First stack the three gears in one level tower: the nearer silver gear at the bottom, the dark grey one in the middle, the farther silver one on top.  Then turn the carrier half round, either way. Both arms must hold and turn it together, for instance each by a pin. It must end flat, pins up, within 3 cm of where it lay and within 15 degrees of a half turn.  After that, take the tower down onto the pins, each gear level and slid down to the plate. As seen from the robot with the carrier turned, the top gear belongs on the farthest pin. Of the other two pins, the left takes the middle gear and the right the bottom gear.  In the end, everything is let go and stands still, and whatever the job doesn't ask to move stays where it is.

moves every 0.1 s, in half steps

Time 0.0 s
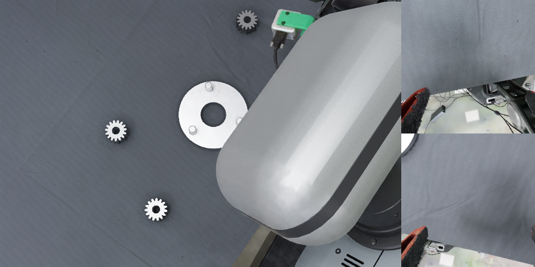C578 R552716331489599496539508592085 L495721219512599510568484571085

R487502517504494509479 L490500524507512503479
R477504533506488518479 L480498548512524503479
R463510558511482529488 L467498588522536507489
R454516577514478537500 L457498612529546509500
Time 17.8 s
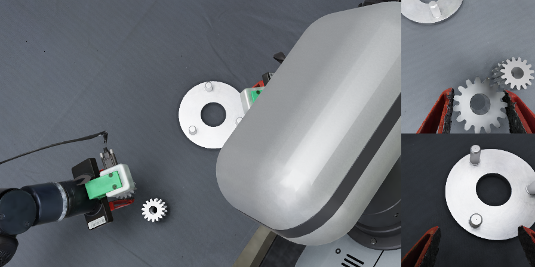C578 R525724305435575488481500598063 L471716271558579520533499406042

L522500482
L533504471
L541506468
L541508468
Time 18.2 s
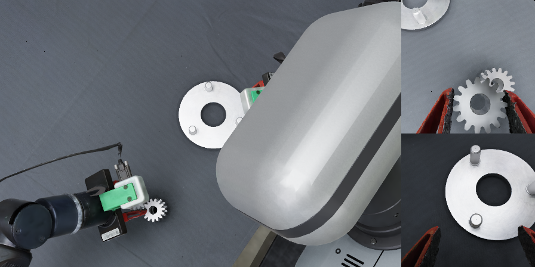C578 R525724305435575488481500598063 L478716266558579519533499406042

L538510470
L528516480
L520518486
L511520495
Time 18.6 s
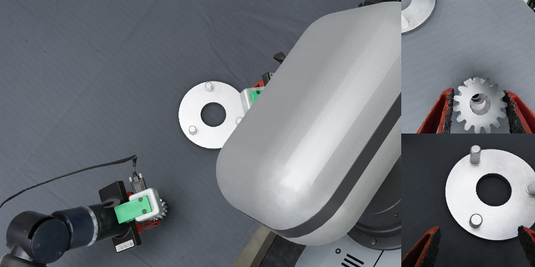C578 R525724305435575488481500598063 L483719262558579519533499406042

L504518499
L502512503
L501506504
L501502504
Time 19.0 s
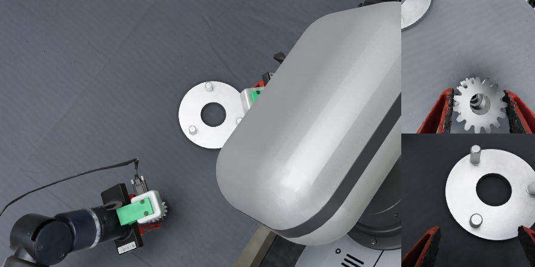C578 R525724305435575488481500598063 L483721261558579519533498406042

L501500504
L502500506
L501500504
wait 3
L501500502500500500522
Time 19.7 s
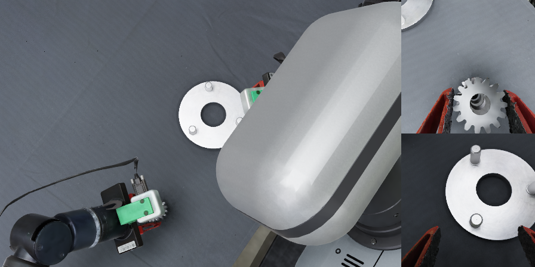C578 R525724305435575488481500598063 L483721262558579520533499406043

L501500502500500500522
L501500502500500500519
hold
hold
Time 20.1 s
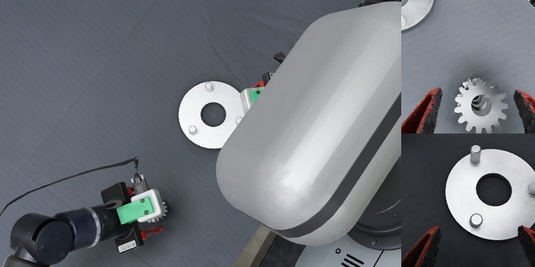C578 R525724305435575488481500598063 L483721262558579520534499406063

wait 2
L495472503500504500500
L489442508499510498500
L501442560502522499500
L518456608503530498500
